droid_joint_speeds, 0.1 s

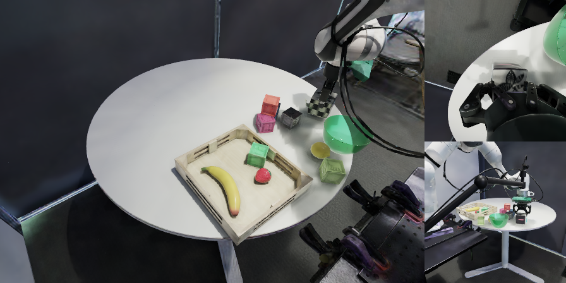R joints -16 44 -14 -101 15 145 -58, 566 -330 60, -1 -3 -100, -35 94 -2, 70. Camera 222 490 608, 56 -44 -71, -61 -79 1

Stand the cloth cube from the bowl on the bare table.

[0.01, 0.01, -0.01, 0.00, 0.08, 0.00, -0.06, 0.66]
